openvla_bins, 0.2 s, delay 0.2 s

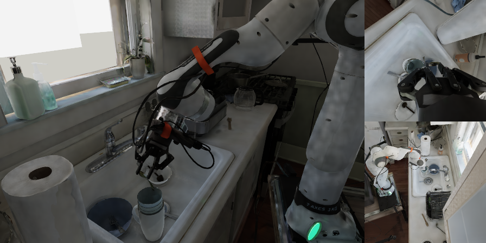R -124 167 707, -43 90 -1, -87 -42 -27, 32. Camera 582, 0 -90 -44

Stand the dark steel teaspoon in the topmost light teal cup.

129 128 128 128 128 128 1
